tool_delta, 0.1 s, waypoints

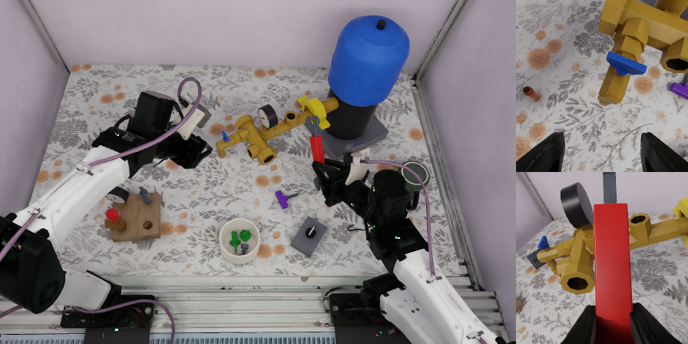R 169 731 434, -57 23 79, 81 29 50, 18. L -104 751 494, 50 72 49, 77 -11 -63, 49. Camera 956, 3 87 49, 100 -4 0

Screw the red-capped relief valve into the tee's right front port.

R501500500500500500482 L473490478516496464501
